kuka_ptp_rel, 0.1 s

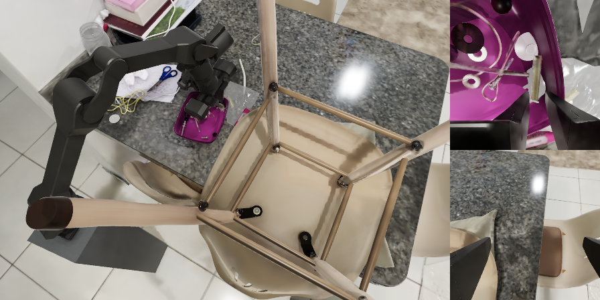R joints 1 69 74 -46 0 0, 348 -391 277, 76 2 -65, 2 -100 0, 86. L joints -22 134 112 -54 8 -101, 464 182 27, 17 -23 -96, 96 -19 21, 15. Camera 21 -10 648, 43 17 -89, 36 -93 0

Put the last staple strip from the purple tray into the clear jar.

L: PTP_REL {A1 0.00, A2 0.11, A3 -0.25, A4 0.34, A5 0.00, A6 0.00}
L: GRIP(14.7)
